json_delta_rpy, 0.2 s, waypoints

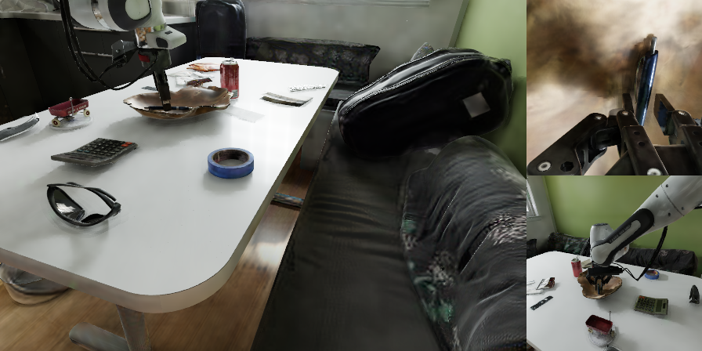R 749 275 34, 14 6 -99, 46 88 11, 28. Camera 269 -507 322, 66 55 -51, 66 -75 4

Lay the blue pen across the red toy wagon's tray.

{"arm": {"position": {"x": 1.8, "y": 1.5, "z": -4.4}, "rotation": {"roll": 0.0, "pitch": -0.3, "yaw": -1.3}}}
